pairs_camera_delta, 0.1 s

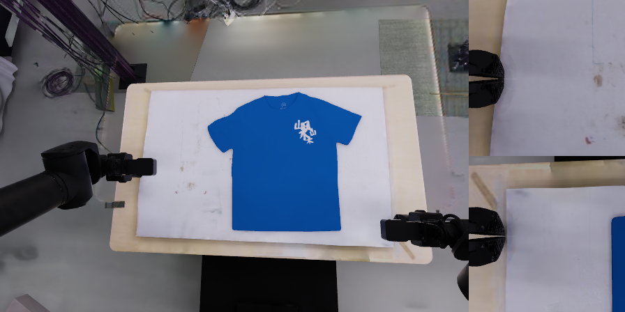R 473 199 788, 6 16 99, 2 -99 15, 0. L -314 44 914, 13 8 99, 0 100 -8, 0. Camera 881, -12 -20 -97

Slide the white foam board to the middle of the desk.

R: position x=+10 y=+0 z=-11 rotation rx=-0.1 ry=-0.8 rz=-0.1 | L: position x=-11 y=-2 z=-7 rotation rx=-0.1 ry=+0.9 rz=+0.2 grip=+1
